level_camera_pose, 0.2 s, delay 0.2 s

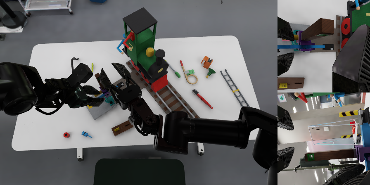R -118 563 337, -57 -1 82, -82 -11 -56, 39. L -176 709 280, 42 86 29, 57 0 -82, 29. Camera 856, -1 92 39, 100 1 0
R470641334443499582418489444039 L456677320542586529557500418029

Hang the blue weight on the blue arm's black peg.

R470641334443499582418489444040 L455675319542586529557500418032
